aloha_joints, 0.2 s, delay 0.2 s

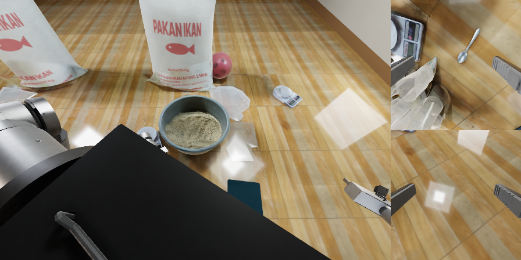R joints 113 -78 -85 -76 17 54 -8, 654 -390 295, 73 2 -68, -1 -100 -4, 92. L joints -65 -87 126 -131 25 105 -9, 311 367 239, 15 15 -98, -30 -93 -19, 92. Torso joints 133. Base. Head 34 54. Camera 133 33 980, 47 33 -82, 56 -83 -1
[-1.134, -1.515, 2.201, -2.287, 0.430, 1.831, -0.148, 1.00, 1.972, -1.364, -1.482, -1.328, 0.305, 0.943, -0.144, 1.00, 0.133, 0.000, 0.000, 0.000, 0.599, 0.948]

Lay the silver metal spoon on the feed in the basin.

[-1.133, -1.515, 2.202, -2.287, 0.430, 1.831, -0.148, 1.00, 1.972, -1.364, -1.483, -1.329, 0.305, 0.943, -0.144, 1.00, 0.123, 0.000, 0.000, 0.000, 0.596, 0.948]
